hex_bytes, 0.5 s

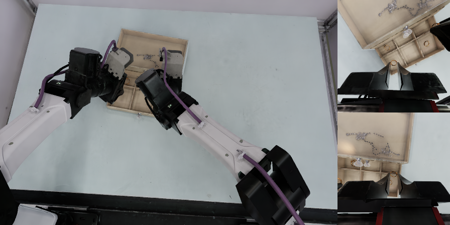R 2 686 280, 8 67 74, 100 -3 -8, 22. L -161 677 275, 40 78 48, 78 -1 -63, 19. Camera 753, 0 96 28, 100 0 0

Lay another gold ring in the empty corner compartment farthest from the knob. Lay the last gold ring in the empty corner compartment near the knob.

7FC7DF8057F18087F6DE6800800800800800800D58
